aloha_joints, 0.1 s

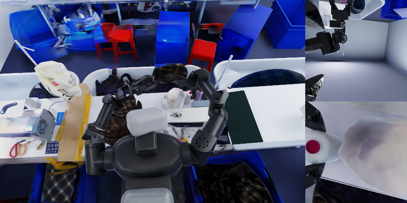R joints -79 -38 93 -49 -1 -2 73, 572 -352 86, 0 3 -100, 98 20 0, 66. L joints -37 21 -28 -77 139 49 8, 534 -71 366, 32 -93 18, 2 19 98, 92. Camera -188 -27 1308, 51 -1 -86, -5 -100 -2
[-0.641, 0.373, -0.492, -1.348, 2.429, 0.862, 0.141, 1.00, -1.373, -0.668, 1.620, -0.850, -0.015, -0.027, 1.266, 0.71]

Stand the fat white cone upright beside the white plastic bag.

[-0.641, 0.373, -0.492, -1.348, 2.429, 0.862, 0.141, 0.99, -1.365, -0.653, 1.622, -0.821, -0.014, -0.042, 1.258, 0.59]
